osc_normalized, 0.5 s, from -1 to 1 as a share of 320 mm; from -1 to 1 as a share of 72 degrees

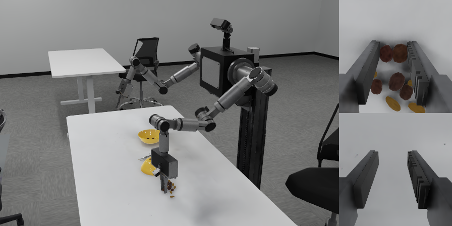R 547 -388 153, 42 0 -91, -1 -100 0, 24. L 510 415 14, 1 1 -100, 21 -98 0, 22. Camera 940 1680 869, -32 -88 -34, -94 34 0

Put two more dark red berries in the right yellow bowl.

[0.000, 0.000, 0.000, 0.000, 0.000, 0.000, 0.45, 0.001, 0.003, 0.017, 0.002, 0.000, 0.004, 0.63]
